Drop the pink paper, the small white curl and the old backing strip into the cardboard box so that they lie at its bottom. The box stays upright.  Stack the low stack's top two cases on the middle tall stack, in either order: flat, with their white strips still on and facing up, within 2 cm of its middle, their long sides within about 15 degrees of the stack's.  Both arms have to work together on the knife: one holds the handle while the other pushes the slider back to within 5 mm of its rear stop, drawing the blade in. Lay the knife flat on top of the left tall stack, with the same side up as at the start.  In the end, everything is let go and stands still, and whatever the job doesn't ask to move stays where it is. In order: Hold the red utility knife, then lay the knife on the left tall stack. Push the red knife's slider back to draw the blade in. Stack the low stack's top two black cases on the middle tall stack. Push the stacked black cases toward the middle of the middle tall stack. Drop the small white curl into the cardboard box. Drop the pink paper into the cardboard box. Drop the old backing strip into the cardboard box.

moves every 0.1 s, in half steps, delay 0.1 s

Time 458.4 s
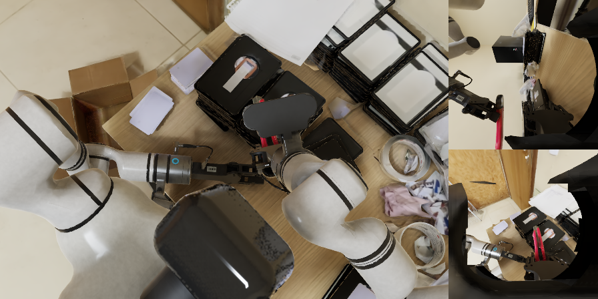C572 R518706319490588546598500521034e560656248 L519735312599511495489599501053e420676312

R473504563500508498490
R469504563502508498490
R467502563502508500490
R469502561502508500490e465456542 L508502501
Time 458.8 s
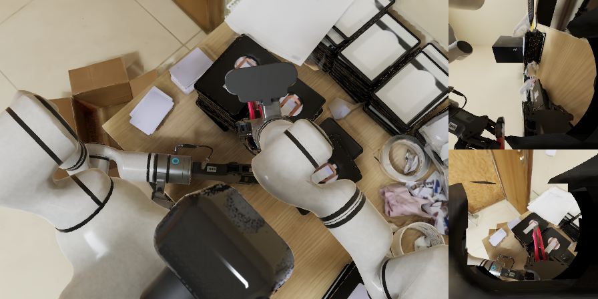C572 R513708332494589546599500514034e553650257 L519735312599511495489599501053e421676312

R469504561502508500490e463448542 L516506500
R473502561500508500490 L522508498
R473504559500510500490 L524508499
R468512549 L524508501
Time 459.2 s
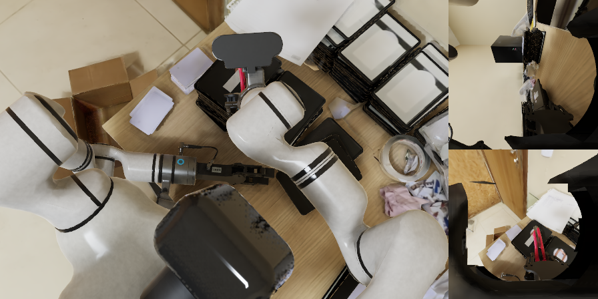C572 R509709345497589546600500506034e544642265 L522736312599511495489599502053e423677312

R473518541500502500490e453472521 L524508501498498500500
R484526532e462476516 L524506499
R489524529 L524506499
R492520513 L516504500
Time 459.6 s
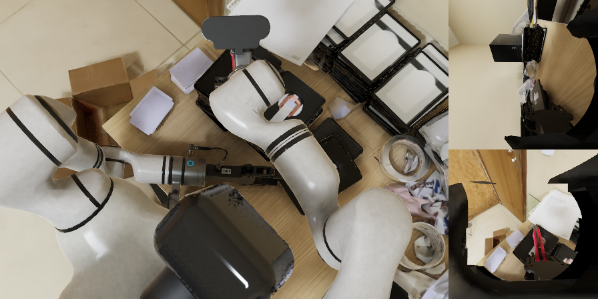C572 R506713353498588547600500503034e535638269 L526738312599511495489599501053e427679311

R491516507 L514502500
R493518509 L512502499
R495518508 L512502499
R492512503e496488504 L512502499
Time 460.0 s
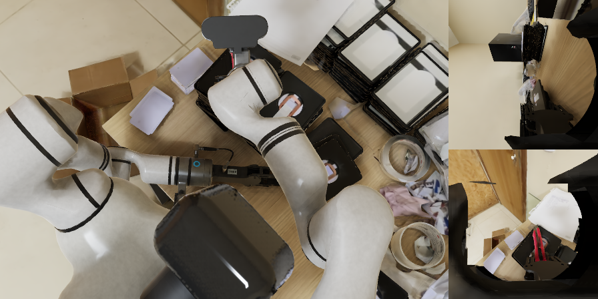C572 R505717355498589547600500503034e531638270 L529738311599511495489599501053e429680311

R496508502e500488504 L514502502
L514502502
R502502502 L514504500
R500504500 L514502500
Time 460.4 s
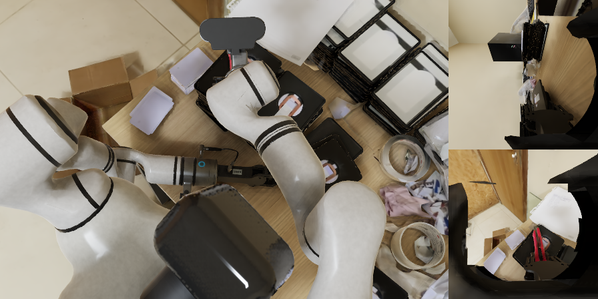C572 R505719356498589546600500504034e530637270 L532739311599511495489599501053e431680311

R500504498 L512502499
R498504498500500500516 L508500501498500500460
R500502500500500500516e504492502 L504500500498500500460
R500502500500500498514e502490502 L500500502500500500460
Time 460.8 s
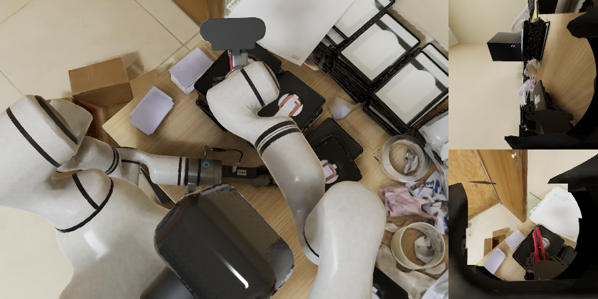C572 R505719355498589546600500504040e530637270 L534739311599511495489599501032e432681311

L500500500500500500478
L500498500500500500492
L500498500500500500492
L500500502500500500492
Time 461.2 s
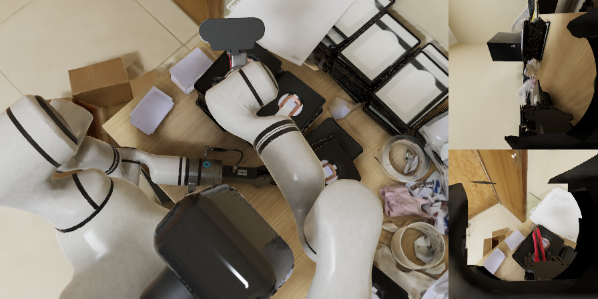C572 R505719356499588547600500503048e530636270 L534739311599511495489599500009e433681311

hold
hold
hold
hold
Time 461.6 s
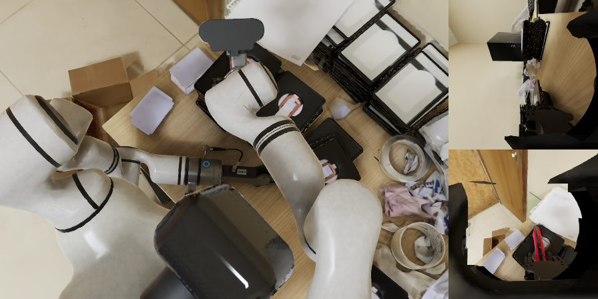C572 R505719355499588547600500504048e530636270 L534739311599511495489599501009e433681311

R501472492
R500444482
R517442474502496500500
R528452467502494498500
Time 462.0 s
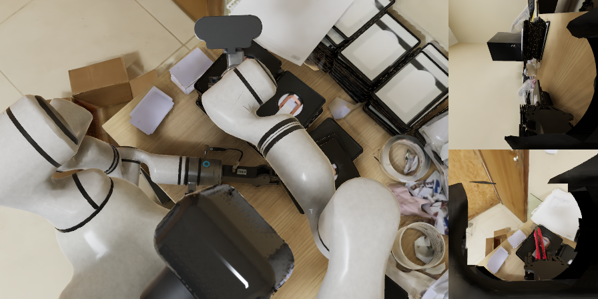C572 R503713352497588547600501505048e535633270 L534739311599511495489599501009e433681311

R541468458502494498506
R540474452502492500506
R546480449502492500507e582484467
R546480451504490500500e577484462
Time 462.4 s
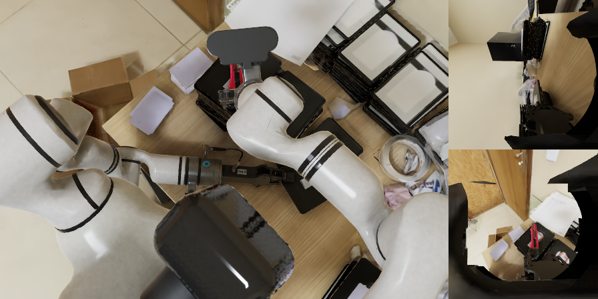C572 R508706343494588548599500512054e550630266 L534739311599511495489599501009e433681311

R546482449502490500505
R548486449502490500500
R550490451502492500500 L505494489
R551492453502494500500 L510488481500500498492
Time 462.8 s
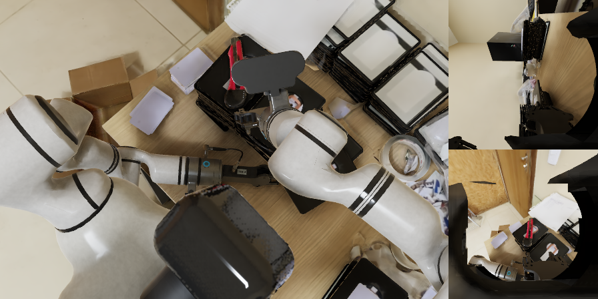C572 R516702332489587549598500521059e564628257 L534739311599511495489599500009e432681311

R551494455502494500500 L508482481500500496492
R551498455502494500500 L508482481
R555502456500494500500e547516437 L506468487498498496492
R555504456500494500500e544516432 L500460498499494494492
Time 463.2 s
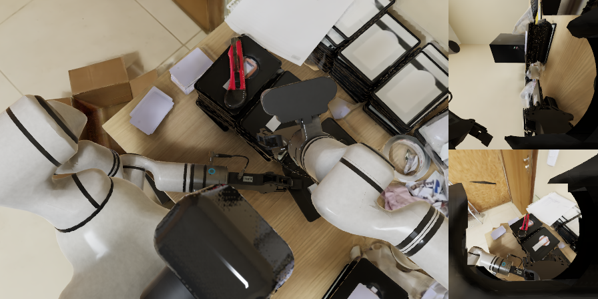C572 R525701323487586549596500527059e575628246 L537734307600508495492600500009e430680310

R555504456500496502500 L495456506501494494492
R555504456502494502500 L495456506500494496492
R557504458502494502500 L493456505500494496492
R557504458502496502500 L493458505501494494492
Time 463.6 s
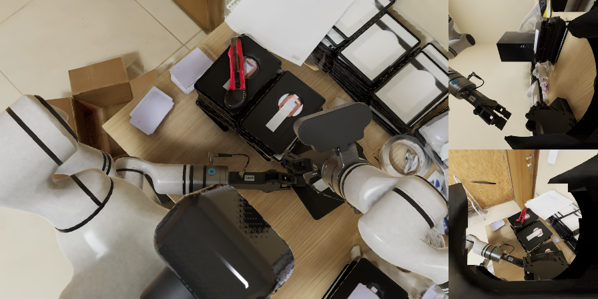C572 R536702314483586549595500533059e583630232 L537725306600504498496600500009e424679309

R557502458502496502500 L495456506501494494492
R555504456500496502500 L495454506500494496492
R555504456500496502500 L489462507500492496492
R555502458502496500500e506508430 L483472512500492496492
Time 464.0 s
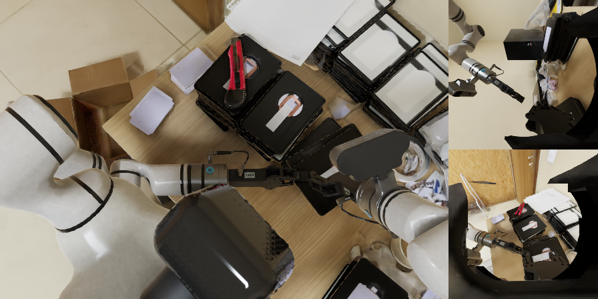C572 R546703305480585548593500538059e587629218 L537715306600499502501600500009e418677308

R557504458502496500500e501510432 L474486519500490498492
R553506454500496502500 L467494527500488500492
R555506454500496502500 L460500530500486500492
R555504456500496502500 L458500532500486500492
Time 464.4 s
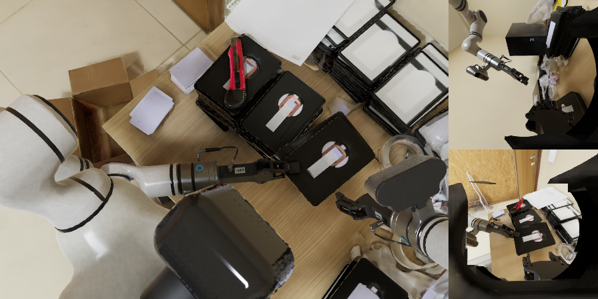C572 R557703297477584548590500543059e587630205 L532712310600498510502600500009e413675305

R555504456500496502500 L456504531500486500492
R553504456500496502500 L456504531500488500492
R551506453500496502500 L458504530500488500492
R551506453500494502500e490516465 L456504531500486500492
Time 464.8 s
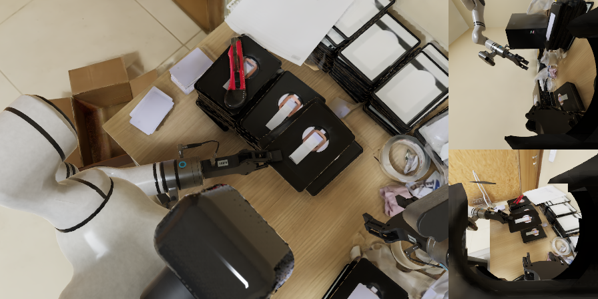C572 R567704288474584548588500548059e586630196 L524713316598498518502600500009e409673301

R551504455500494502500e489518471 L457504529500486500492
R547506455502496504500 L456504531502486502492
R543504458502496502500 L465506526502488502492
R536504464500496502500 L472506519500492500492
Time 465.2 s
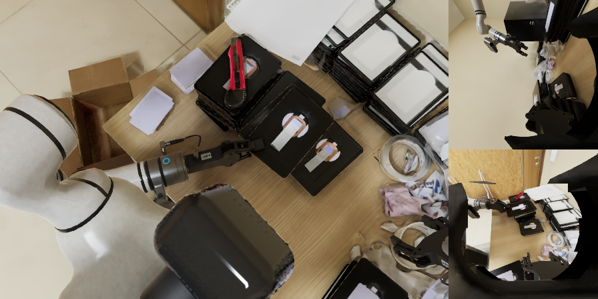C572 R578705279471583547585500552059e585632190 L516714322596499527501600500009e407672298

R529502473 L478504514500494500492
R516502486 L489500509
R513500487500498500500 L493504505
R515500488 L496506504
